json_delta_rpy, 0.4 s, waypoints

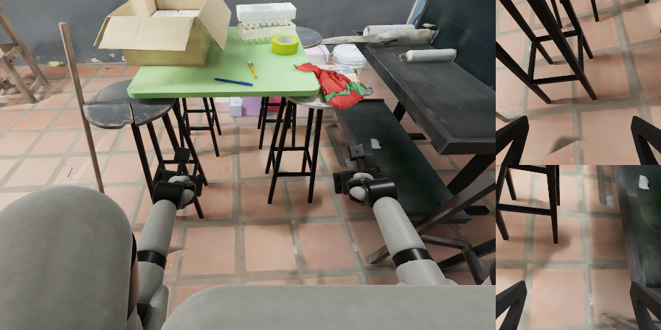R 593 -276 -198, 75 -14 -65, 1 -98 21, 89. L 589 281 -204, 75 12 -65, -2 -98 -20, 89. Base. Camera 65 59 414, 69 1 -72, 0 -100 -1

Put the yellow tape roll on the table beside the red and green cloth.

{"right": {"position": {"x": 0.0, "y": 0.0, "z": 97.8}}, "left": {"position": {"x": 0.0, "y": 0.0, "z": 97.8}}}
